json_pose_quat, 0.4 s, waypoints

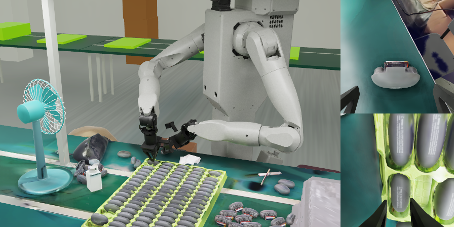R 461 83 52, -15 -14 -98, 65 73 -21, 28. L 340 -20 37, 34 -62 -71, -87 -49 1, 89. Camera 964 1699 890, -32 -88 -34, -94 34 0
{"right": {"position": [0.461, 0.083, 0.052], "rotation": [0.045, -0.353, -0.930, 0.094], "gripper": 0.028}, "left": {"position": [0.340, -0.020, 0.037], "rotation": [0.196, 0.799, -0.466, 0.327], "gripper": 0.089}}

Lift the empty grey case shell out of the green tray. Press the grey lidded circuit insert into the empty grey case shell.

{"right": {"position": [0.462, 0.082, 0.046], "rotation": [0.044, -0.354, -0.929, 0.096]}, "left": {"position": [0.344, -0.025, 0.032], "rotation": [0.194, 0.798, -0.467, 0.327]}}
